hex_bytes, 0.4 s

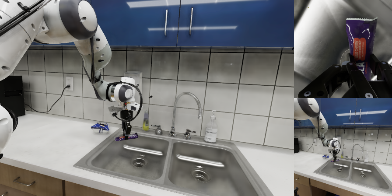R -106 368 801, 0 100 -1, -37 1 93, 29. Camera 433, 1 16 99, 100 -5 0

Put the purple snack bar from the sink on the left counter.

AD29057C3800800800FFD
